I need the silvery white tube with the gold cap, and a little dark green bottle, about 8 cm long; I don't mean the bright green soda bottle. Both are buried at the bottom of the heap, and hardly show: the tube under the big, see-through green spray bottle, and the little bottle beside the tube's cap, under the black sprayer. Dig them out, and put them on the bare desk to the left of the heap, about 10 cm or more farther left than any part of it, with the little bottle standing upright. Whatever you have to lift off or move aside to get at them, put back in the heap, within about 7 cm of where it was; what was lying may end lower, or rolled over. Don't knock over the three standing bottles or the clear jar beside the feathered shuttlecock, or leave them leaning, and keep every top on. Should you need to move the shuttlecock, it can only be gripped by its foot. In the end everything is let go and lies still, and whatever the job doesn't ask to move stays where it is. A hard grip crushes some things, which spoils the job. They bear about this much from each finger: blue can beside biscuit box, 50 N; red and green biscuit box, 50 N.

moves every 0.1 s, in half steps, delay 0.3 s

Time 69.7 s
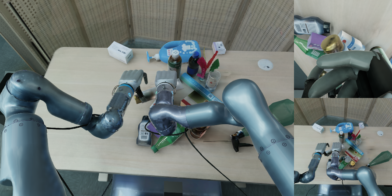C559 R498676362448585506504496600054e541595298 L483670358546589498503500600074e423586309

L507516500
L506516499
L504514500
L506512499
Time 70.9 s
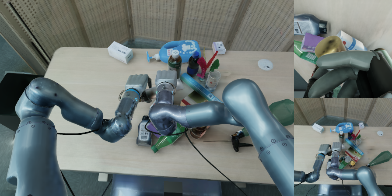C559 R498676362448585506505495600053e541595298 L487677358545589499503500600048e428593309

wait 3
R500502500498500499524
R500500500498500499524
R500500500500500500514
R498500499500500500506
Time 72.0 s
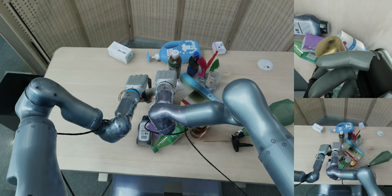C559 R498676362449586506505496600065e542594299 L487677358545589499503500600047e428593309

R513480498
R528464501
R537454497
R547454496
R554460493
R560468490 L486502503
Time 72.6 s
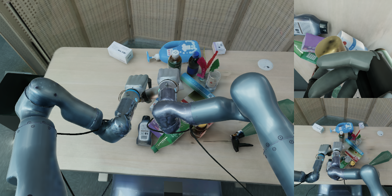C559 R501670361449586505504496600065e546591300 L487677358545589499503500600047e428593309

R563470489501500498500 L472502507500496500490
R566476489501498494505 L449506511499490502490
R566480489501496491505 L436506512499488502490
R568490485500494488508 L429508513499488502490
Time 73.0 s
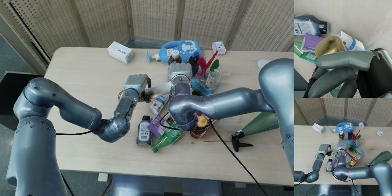C559 R511663359449586505504496600065e557584301 L485677358546589499503500600047e426593309

R569494484501494487508 L432508512500488500490
R569500484502492485509 L431510514500488500490
R571500485503492483508 L429510515499488502490
R572502483502492482509 L428512517499486502490
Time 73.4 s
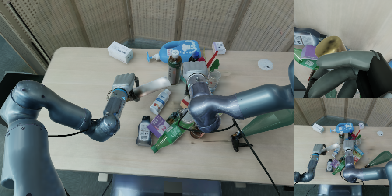C559 R526659356455589504499495600070e568578299 L471678361546589503493500600047e420592306

R570502482501492484508 L433514517500486500490
R569502484501492484509 L431516516500486500490
R569502484502490482507 L431516516499486502490
R568502481502490482508 L431518516499486502490
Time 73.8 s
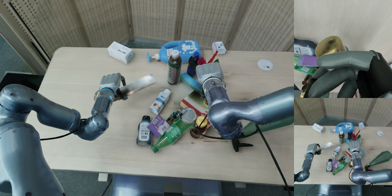C559 R540659352466594503493494600077e576575297 L457680365545589508483500599047e414592303

R568504481501492484507 L434518516500486500490
R568504481501492484509 L435522514499488502490
R568506481501492484507 L436526512499488502490
R568508481501492484508 L440532510500490500490
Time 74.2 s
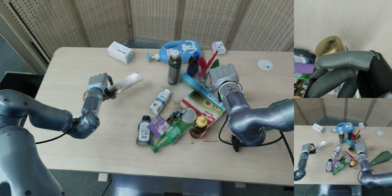C559 R552659349476597502486494599084e583573293 L445683368544589512475500597047e411593301

R566510480501492484507 L441534508500490500490
R566512477501492487506 L443538505497492501490
R566516477501492487505 L443540505497492501490
R566518477501492487500 L445544501497494501490
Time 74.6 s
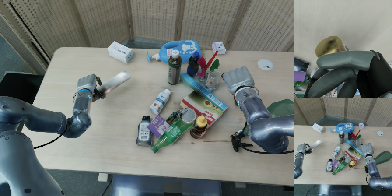C559 R568661345489599502479496598092e590571288 L430688371543589516466499594047e408596298

R563518478500494488500 L446546500499494502490
R564522476500494488500 L454548498
R564524476500494488500 L463546499497496501490
R564526476500496488500 L476542497
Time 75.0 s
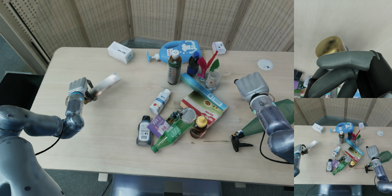C559 R579664342496600502474497596093e596572283 L420695373542589518461500592047e407601296

R561524477502496489500 L485536498
R554532477501494491500 L493530496
R550538479498494492500 L498524496
R542544481497496493500 L501514498500500500526
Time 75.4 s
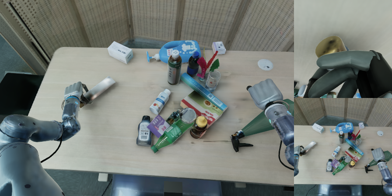C559 R593669337505600504470498595093e602575278 L413703373541589519459500591047e409608293

R536544484499498494500 L501508498500500500526
R518530490 L501504498500500500514
R511528493 L502504497500500500505
R510530495500498500500 L502504497
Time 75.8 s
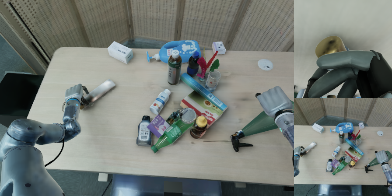C559 R602675334510599504467500594093e604580275 L412706373541589519459500591055e410611292

R512534491 L502504497
R509528494 L502504497
R503516495
R503514495
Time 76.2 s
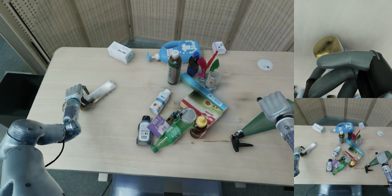C559 R605682333511599504466500594093e605586274 L412706373541589519459499591062e410612292

R504514498
R503518495499500497500
R502516497
R503516495
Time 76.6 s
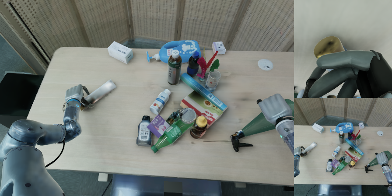C559 R606684333511599504466500594093e605589273 L413707373541589519459500591062e411612292

R505514496
R500512496
R499506497
R499502497
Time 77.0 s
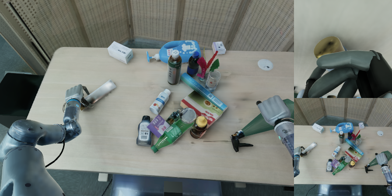C559 R607687333512599504466500594093e604591273 L413707373541589519459500591062e411612292

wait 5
L503484499
L506468499
L512444500
L521430501
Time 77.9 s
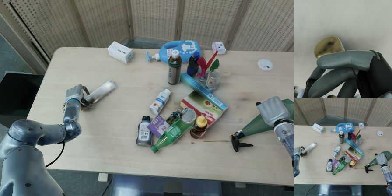C559 R607688333512599504466500594093e604592273 L413706372541589518459500591062e409610292

L536432499498502499500
L547442496497502501500
L559452492496502502500
L565460491496504502500
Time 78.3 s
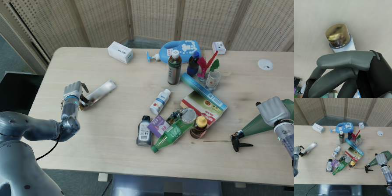C559 R607688332512599504466500594093e604592273 L415697371540590518459500591062e406602294

L568466488496504502500
L567468487496502502500
L569472486496504502500
L571476487495504504500
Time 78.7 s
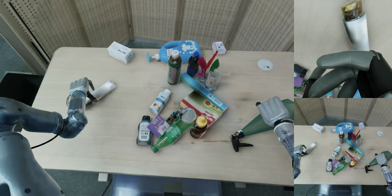C559 R607688332512599504466500594093e604592273 L426689368538592514460503592062e407594298

L571482487493504503500
L577486486493504503500
L576490483493504503496
L579492483493506503500
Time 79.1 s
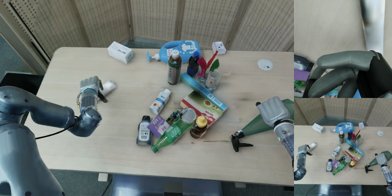C559 R607688332512599504466500594093e604592273 L440684365534594508462506592062e414591304

L577494482492504505500
L577494482492504505500
L577494482495504504500
L574494482495504504500
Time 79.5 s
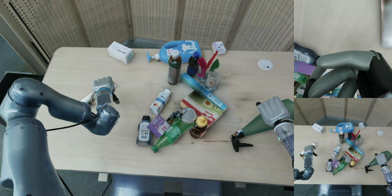C559 R607688332512599504466500594093e604592273 L453683361530595502464509593062e424591308

L574494482492504505494
L576494483493504503494
L576494483493504503495
L575496481492504505500
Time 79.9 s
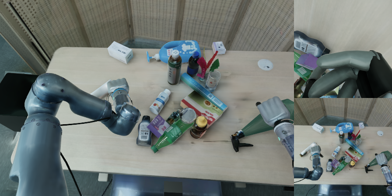C559 R607688332512599504466500594093e604592273 L465682357526596497465512593061e434592311

L576494483495504504500
L574494482493504503500
L573498481493504503500
L572502483495504504500
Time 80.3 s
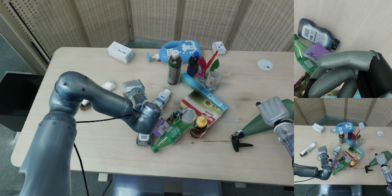C559 R607688332512599504466500594094e604592273 L481682353522597491467516593055e448593312

L565512482495502504494
L563518482494502501494
L560526483
L557532484497502501500
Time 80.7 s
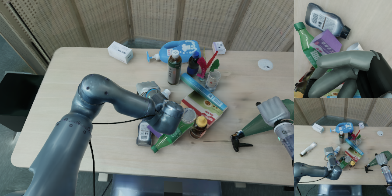C559 R607688332512599504466500594094e604592273 L494682350518597486468519593051e460595309

L536522487
L529520492
L525522494
L530526490
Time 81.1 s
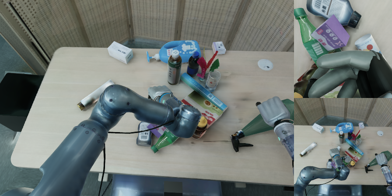C559 R607688332512599504466500594094e604592273 L503688346516597484469521593049e470599305

L524520491
L517510496
L514508497
L514510497e520496491
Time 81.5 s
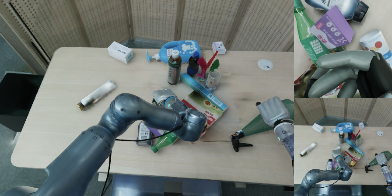C559 R607688332512599504466500594094e604592273 L507692346516597484468520593049e475602302

L515512495e521496489
L514508499
L513508498
L512510496
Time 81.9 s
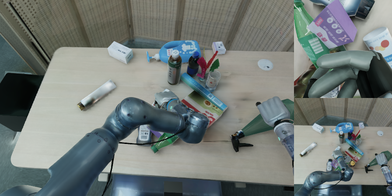C559 R607688332512599504466500594094e604592273 L508694345517597484468521593049e477603300

L509508496
L508502498
L507500500
L507498500
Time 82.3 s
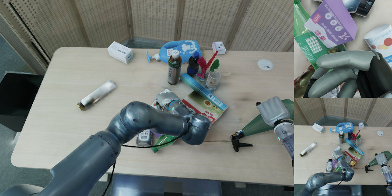C559 R607688332512599504466500594094e604592273 L509697345516597484469520593048e479604298

L507500497
L507500497
L504500498
hold
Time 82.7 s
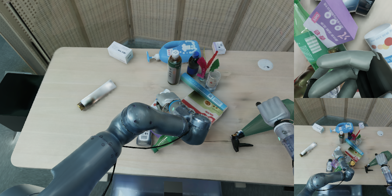C559 R607688332512599504466500594094e604592273 L510696345516597484469520593048e480605297

hold
hold
hold
L502510501
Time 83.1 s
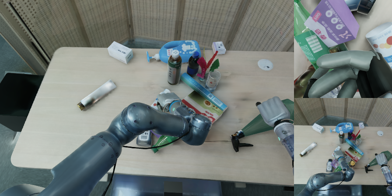C559 R607688332512599504466500594094e604592273 L510697345516597484469521593048e480605297

L501522498
L502526497
L499522497
L496514502
L495508504
L490504508
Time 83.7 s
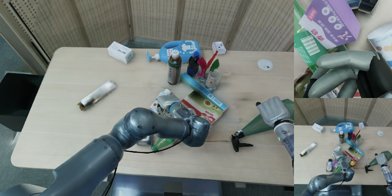C559 R607688332512599504466500594094e604592273 L511701344517597484469521593048e481607295

L484502511503500502500
L480500513507498504500e502494501
L480500513509498505500e507496497
L482498515509500505500
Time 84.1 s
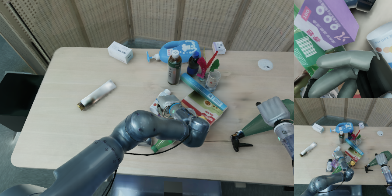C559 R607688332512599504466500594094e604592273 L510702346517597485469520593048e481608294

L483498513510500504500
L489494507505500503506
L493492500501500503506
L501490498502500501508
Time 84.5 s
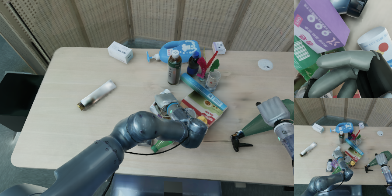C559 R607688332512599504466500594094e604592273 L507701348515598490468514594048e482608294

L507488497502500501508
L510494495500500500509
L510498495500500500507
L504500498499500502505e514496492
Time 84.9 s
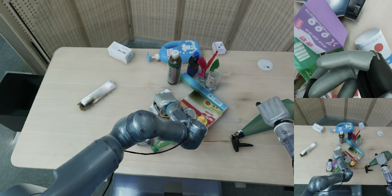C559 R607688332512599504466500594094e604592273 L507699348514599492468512594051e482607294

Le510494495
L500496504
L499496506
L500498504
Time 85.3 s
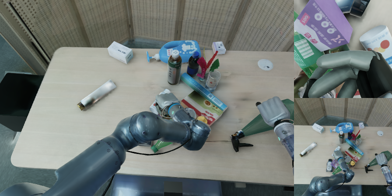C559 R607688332512599504466500594094e604592273 L508700346514599491468513594056e483607293

hold
hold
hold
hold
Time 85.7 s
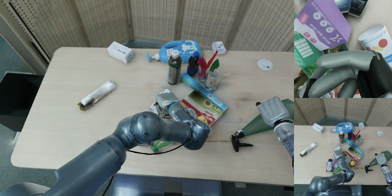C559 R607688332512599504466500594094e604592273 L508699347514599491468513594056e484606293

R500508500
R500516500
R498530499 L499504497497502498500
R498540499 L499508497491506495500
R497542498 L496514500490506494500
R497540498 L496520502491506492500
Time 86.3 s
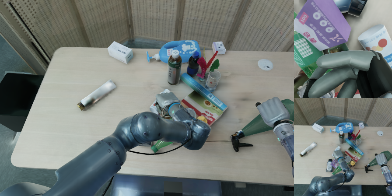C559 R607691333512599504466500594094e603595272 L509700347514599490469514594056e483606294

R497530498 L498522499495504497500
R498520496499498502500 L497520501
R498512496499498502460 L498512499500498500461
R500512493497500501460 L500504500500500500461
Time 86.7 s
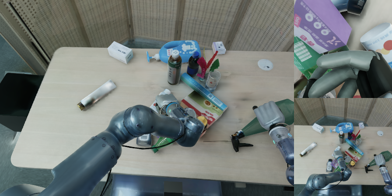C559 R607698333512599504466500594094e602601272 L508703347517597484474520594056e480606297

R498510492497500501479 L500500500500500500478
R498510492497500501481 L500500500500500500479
R498510492497500501481 L500500500500500500479
R497510493497500501481
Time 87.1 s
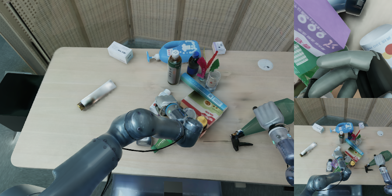C559 R607698333512599506465499594076e601603271 L508705347517597484474520594046e480607296

R497510493
R497510493
R497498493 L500490500
R496486491 L501482503
R496458495 L500458507
R500430504 L500440507
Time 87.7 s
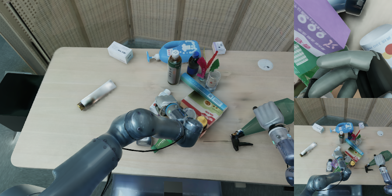C559 R607698333512599505465499594076e602601271 L508704346517597483474521594045e480606297

R503408511 L500420507e490426536
R498400511 L499408506e486418534
R495412511 L498416508
R495426511 L497432505
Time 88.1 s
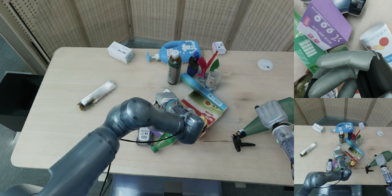C559 R606689331511599503465501594076e604593272 L509696346517597483474521594045e478600300

R499460506 L500464500
R502484508 L501486503
R500494504
R500494504
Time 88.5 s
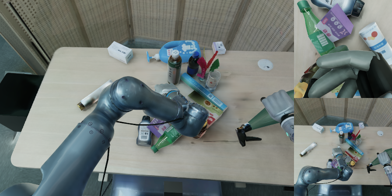C559 R605674332511599503465501594076e606579273 L508681347517597484474520594045e476588305

R499494506
R500494507
R500494504
R501496503
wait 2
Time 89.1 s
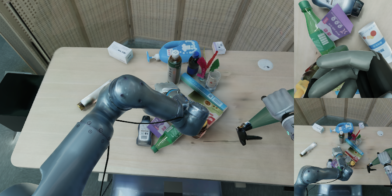C559 R605673332511599504465500594076e606578273 L508681347517597484474520594045e476587305

hold
R496490502 L487498499500502500490
R492480502 L473496498500504500490
R483466504500496500490 L445494497500506500490
R478456505500494500490 L431492497500508500490
R474454508500492500490 L422492497499510502490
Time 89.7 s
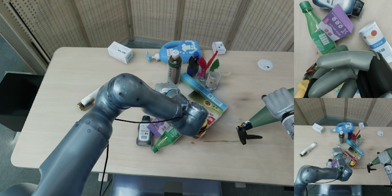C559 R605672332512599504465500594076e606576273 L507680347517597483475521595045e474586306

R471460508499490502490 L425492496499512502490
R467466508500490500490 L426498494499512502490
R463472507498490499490 L426502494500512500490
R456478510499488502490 L424506493500512500490
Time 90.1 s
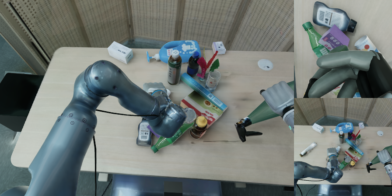C559 R599662334511599505460500592076e604568273 L493678346516597482483520596045e461581311

R456480515500488500490 L423508495499512502490
R451486514500486500490 L424512493497512501490
R447490517500486500490 L424516493497512501490e419502497
R448492515500486500490 L424518493499512502490e423506492
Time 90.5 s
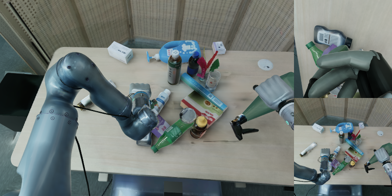C559 R592658336511599506454500589076e603563274 L481678345515597482491520598045e450578313

R446492516499486502490 L425520492499510502490
R447494514497486501490 L428524491499510502490
R446494516499486502490 L428528491497510501490
R450496516500488500490 L429530489497510501490
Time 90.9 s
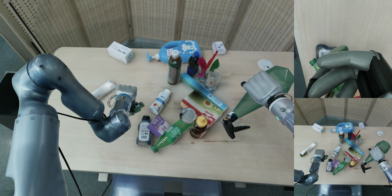C559 R581655340510599507444500583076e600561276 L465681344513597480501520598045e434577312

R450498516500488500490 L430532492499508502490
R449500518499488502490 L433536491499506502490
R451500519498488499490 L434540490499504502490
R451500519498488499490 L435544488499504502490
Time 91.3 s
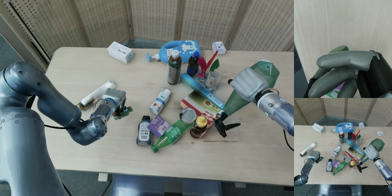C559 R570653343509599508437500577076e596560279 L453686343511597479509520598045e422579308

R451500519499488502490 L437546487499504502490
R453502518499488502490 L446546485
R452502517500488500490 L451546488497502501490
R449502518500488500490 L466542491
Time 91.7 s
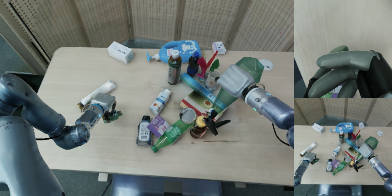C559 R561653347509599508431500572076e593559282 L442693342510597479513519597045e414583305

R451502519500488500490 L475538491
R453502518500488500490 L488530493
R452502517497488501490 L493526493
R455502517497490501490 L496516495499502502521
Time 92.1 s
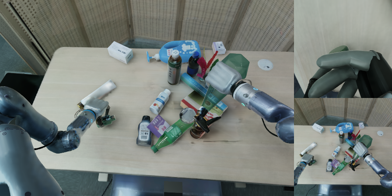C559 R550653352508599509424500565075e589560286 L434701341510597479514520597045e410589301

R460500515500492500490 L496508495499502502521
R468502511500492500490 L496504495498500499513
R476502509500494500490 L496504495498496503505
R481502507 L496504495498496508500
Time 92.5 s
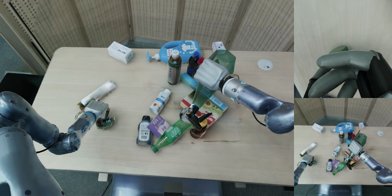C559 R542653355507599509420500560075e586560289 L434704341509597479515520597053e410592301

R482502506499496502490 L507504497499496506500
R486502503 L506504494
R494502501 L503504495499492513500
R498504499 L502506497499486525500
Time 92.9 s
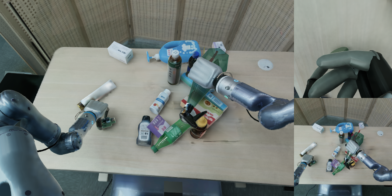C559 R537653357506599510418500557075e584561290 L433704341506597478511521597055e412592302

L515506495498484527500
L517506496498482527500
L517504499500482526500
L514504499499484528500
